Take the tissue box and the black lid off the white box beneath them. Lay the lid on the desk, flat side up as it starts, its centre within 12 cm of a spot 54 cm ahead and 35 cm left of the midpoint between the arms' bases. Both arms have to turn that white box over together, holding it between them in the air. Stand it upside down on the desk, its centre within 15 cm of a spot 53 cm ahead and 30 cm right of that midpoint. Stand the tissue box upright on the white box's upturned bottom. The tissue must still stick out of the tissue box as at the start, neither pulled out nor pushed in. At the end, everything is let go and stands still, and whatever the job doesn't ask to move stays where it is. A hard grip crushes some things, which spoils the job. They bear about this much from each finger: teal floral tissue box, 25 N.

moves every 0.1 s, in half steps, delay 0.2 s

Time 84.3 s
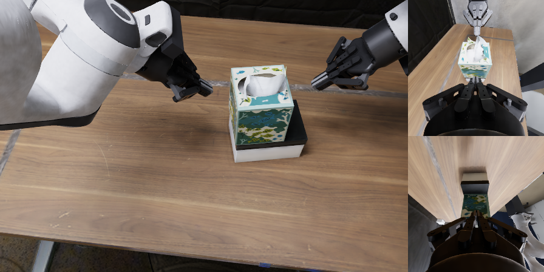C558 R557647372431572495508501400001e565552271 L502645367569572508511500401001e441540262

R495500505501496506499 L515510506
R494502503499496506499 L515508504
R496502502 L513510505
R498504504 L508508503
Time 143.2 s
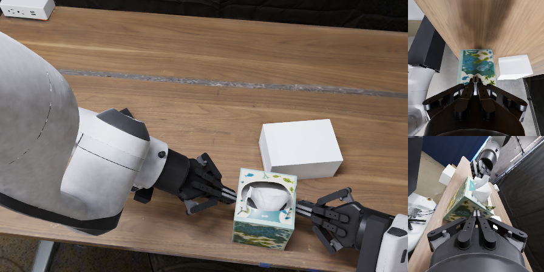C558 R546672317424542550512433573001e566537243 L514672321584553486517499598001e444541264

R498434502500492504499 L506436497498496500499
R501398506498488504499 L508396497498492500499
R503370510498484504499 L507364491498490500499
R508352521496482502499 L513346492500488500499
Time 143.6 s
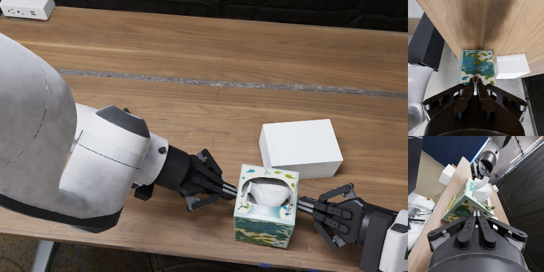C558 R546666318423541549510432573001e565536237 L514668323584553488514499599001e443539260

R514344531498480502499 L518340496500488502499
R524384548496482504499 L529378511500490502499
R533426559497482506499 L539422524498492502499
R538470564495482507499 L544464533496494502499
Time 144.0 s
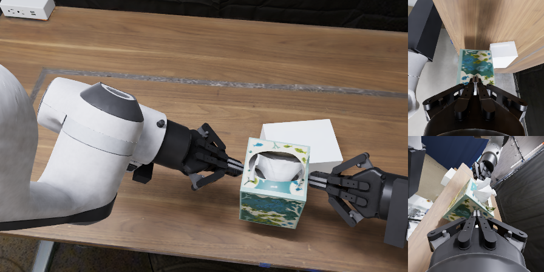C558 R549644325421542544504431572001e562534225 L517646328585552497505498600001e439535248

R545500571491482507499 L552492548496494502499
R549518579491482507499 L557504562496494502499
R554524584489482507499 L563510573496492500499
R559526588489482507499 L568510579496492500499
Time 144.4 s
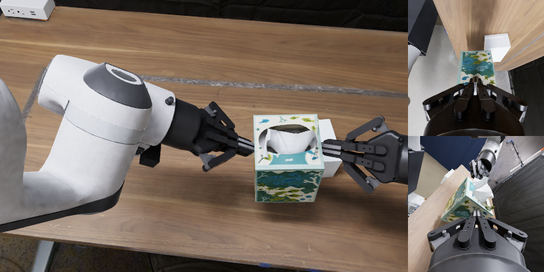C558 R553639333419542541501430571001e563534229 L521642333585553500501498600001e439535246

R560524588491480507499 L570510582496492498499
R558522582491482507499 L568508579496492498499
R547520561491484507499 L556506562496494498499
R542520549491486507499 L550504553496496498499
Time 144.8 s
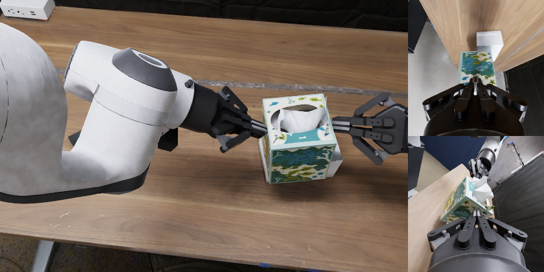C558 R561640348417541537497430571001e567538244 L528643345584554505496498600001e443537254

R537518540491486507499 L545502545498496498499
R534514534491486505499 L543498541
R531514527489486505499 L541498538498496498499
R529514521489488505499 L536496534
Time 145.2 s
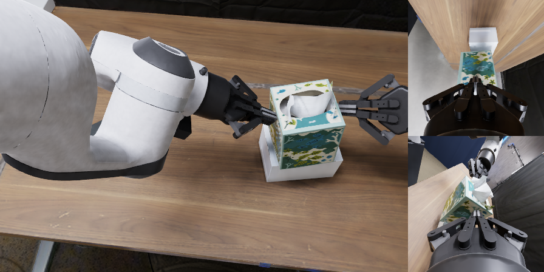C558 R565641355416541534495430571001e570541252 L532644351584554506493499600001e446539260

R526514515489488507499 L533498528
R523516509491490507499 L531498527
R523516507491490507499 L529498523500498498499
R523516505491490505499 L529498523
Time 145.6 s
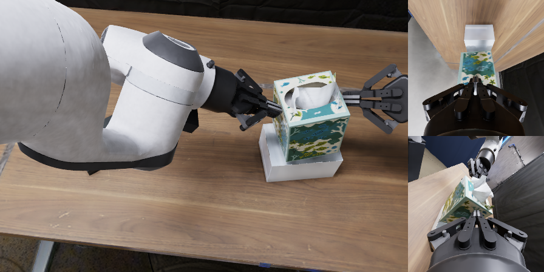C558 R567641359415541533494430571001e571544256 L534644354584554507492499600001e447541262

R521514504491490505499 L529496523
R518514500491490505499 L526496517
R515514494491492505499 L524494513
R515514488489492505499 L521496510
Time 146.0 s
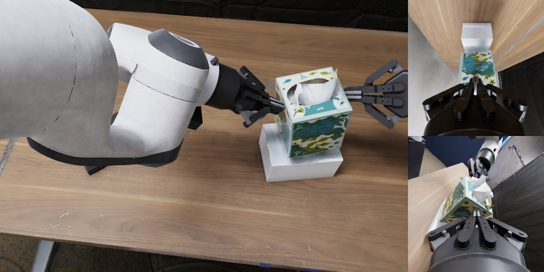C558 R568641362415542532493430571001e572545258 L536644356584554508491499600001e448541263

R513514486489492505499 L519494508
R512514484489492507499 L519494508
R512514484491492507499 L519494508
R511514487493494505499 L517496508
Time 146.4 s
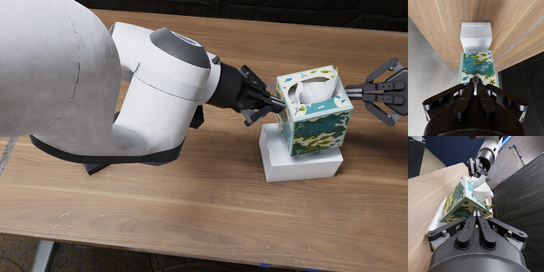C558 R569641362414542530492431572001e573546259 L536644356584553508491499600001e448542264

R505512493495496505499 L513498507
R500506498 L506500503
R494498501
R494496499
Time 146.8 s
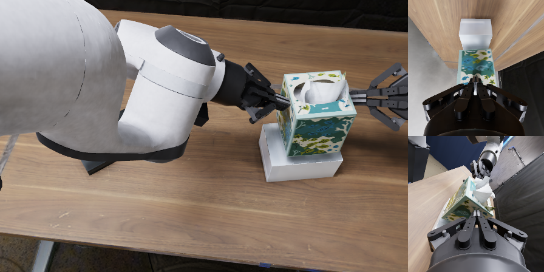C558 R570643360413540528493433574001e574547261 L538644357584553508491499600001e449542265

R494494499
R494494497
R494494497
R494496497
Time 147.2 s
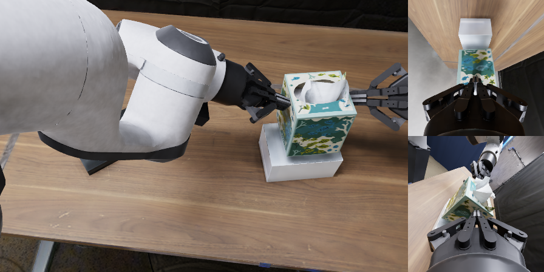C558 R570643361413540527492433574001e575548262 L538644357584553508491500600001e449543265

R494496497
R494496497
R494496497
R494506497 L500510498498498500499
R494518497500498500499 L502522496
R494528497 L502532496
R496538496 L503538494
R496542496 L505538493
R496542498502496498499 L505534493504500500499
R498536500 L507526493
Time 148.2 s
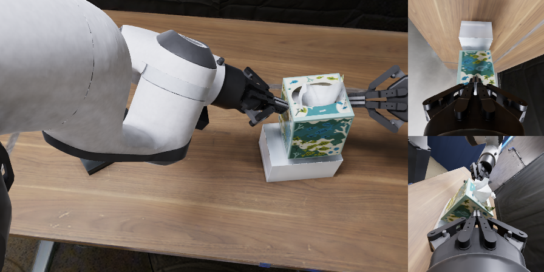C558 R570646360412540526493435575001e575548263 L538648357584554508489502599001e449543267

R498530502506496497499 L507518493
R498528504506498497499 L507514493
R498526504506498497499 L507510493
R498526504506498497499 L507512493
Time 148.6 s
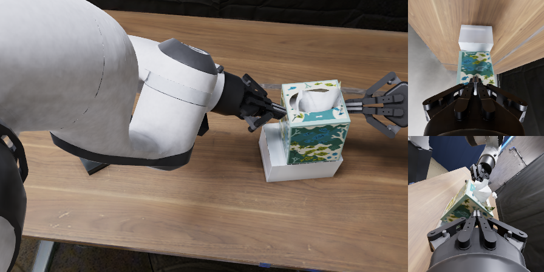C558 R570649360412540525492435576001e575549264 L538652357584554509488502599001e450544268

R498530504 L507514493
R501528506 L505514491
R505526505 L501512492
R513524507506500497518 L493510491504504500519
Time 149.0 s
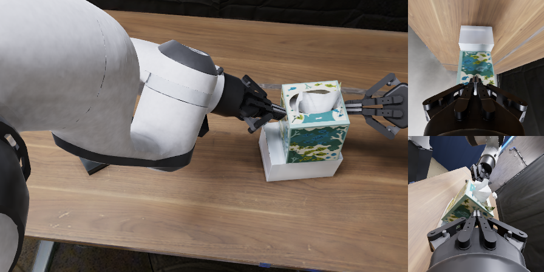C558 R570650359412540525492435575001e575550265 L538652357584554509488502599001e450545269

R521522508506500497518 L483508490504504500519
R541518509506500497537 L462504488504504500536
R560514511506500497528 L444500486504504500527
R578502511506500497540 L424488485504504500540
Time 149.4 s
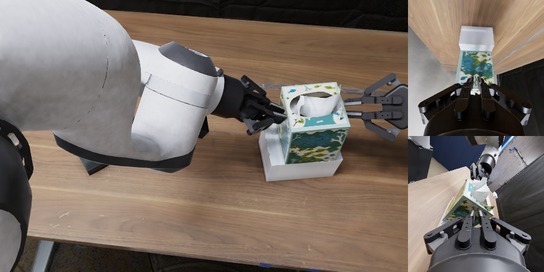C558 R571650360412540525492435575025e576551265 L537653357584554509488502599026e450545269

R594490513506500497540 L407474481504504500540
R596474513504502498540 L403454479504504500540
R592462513504504496538 L406440475504504500537
R574476512502504496530 L426450470504504502528
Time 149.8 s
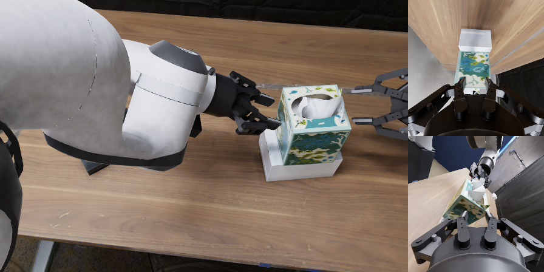C558 R576647360411539524491434574055e578552266 L532651358584553510487501599057e448543267

R555492510501504494521 L442468468502504502519
R541506507500504496513 L456488467498504502510
R535514506500504496500 L460502468498504502500
R533514506500506496500 L463506472496504504500
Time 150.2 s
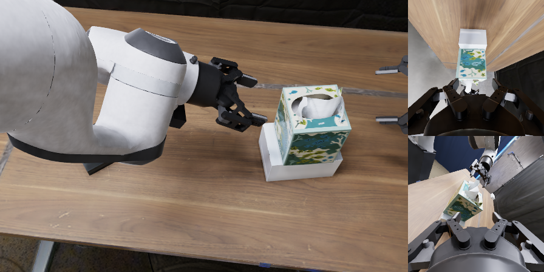C558 R581642361411539524491433574084e580552266 L527644358585552511487499599085e445541263

R535516506500506496500 L463506474498504504500
R533514506500506496500 L465500480
R527512505500504496500 L474496487
R517508506 L485494494
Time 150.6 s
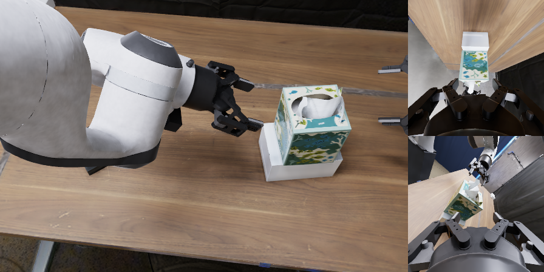C558 R584643361411539525491433574084e580553266 L524646355584553510489500599085e444540261

R505504505 L498496496
R498502504 L504500500
R496500502 L506504501
R494500501 L506504503
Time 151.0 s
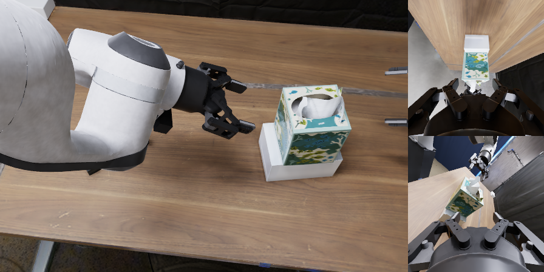C558 R586644362412540526491434574084e581553267 L522644354584553510489499599085e443539259

R494500501 L506504503
R494500501 L506504503
R496500500 L506504503
L506504503
L504504504
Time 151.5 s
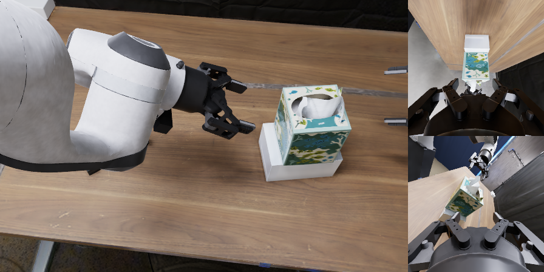C558 R586644362412540525491434574084e581553267 L522644354584553509489499599085e443539259

L503504506
L503504506
L501504508
L501502508
L501502508
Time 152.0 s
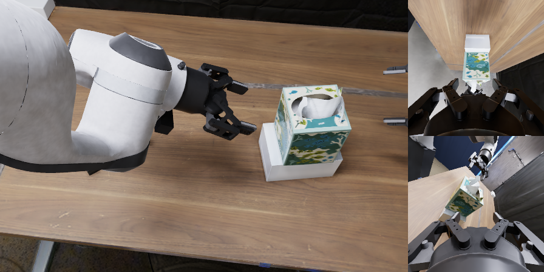C558 R586644362412541525491434574084e581553267 L522645354584553509490500599085e443539260

L501500506
L500500504
hold
hold
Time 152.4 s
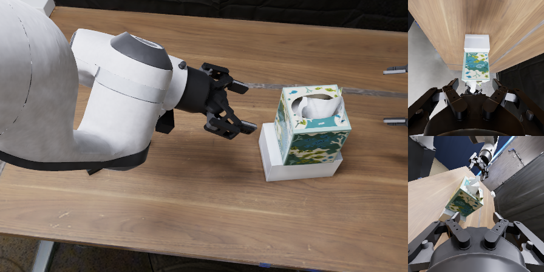C558 R586644362412541525491434574084e581553267 L523645354584553509490500599085e443539260

hold
hold
hold
hold
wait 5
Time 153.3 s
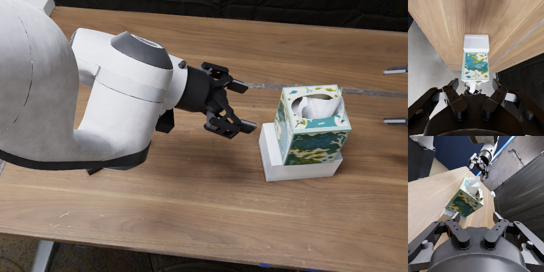C558 R586644362412541526491434574084e581553266 L523645355584553509489499599085e443539260

hold
hold
hold
hold
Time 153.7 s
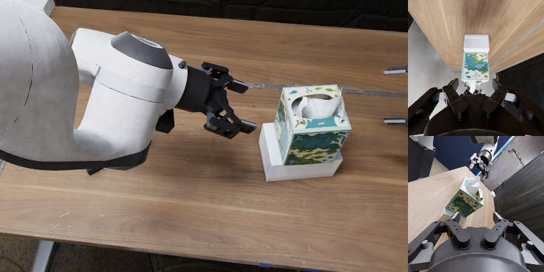C558 R586644362412541526491434574084e581553266 L523645355584553509489499599085e443539260

done
